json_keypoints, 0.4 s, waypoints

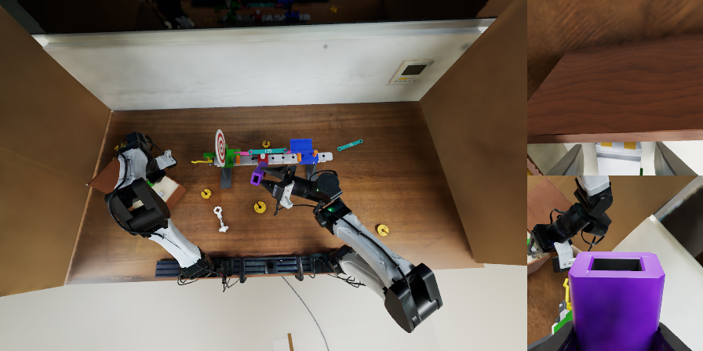R 261 21 315, 36 93 3, 65 -27 71, 38. L 358 476 70, -3 25 -97, -71 -69 -15, 37. Camera 40 22 909, 35 0 -94, -3 -100 -1
{"right": {"points": [217.7, -91.3, 310.6, 241.8, 28.7, 294.0, 279.5, 12.7, 335.4]}, "left": {"points": [362.0, 446.1, 186.3, 337.9, 456.2, 65.8, 378.0, 495.1, 74.3]}}

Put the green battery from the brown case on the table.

{"right": {"points": [217.6, -91.2, 310.8, 246.0, 27.0, 298.8, 275.5, 14.4, 331.2]}, "left": {"points": [361.7, 446.0, 182.0, 341.4, 459.9, 62.4, 373.8, 491.3, 69.2]}}
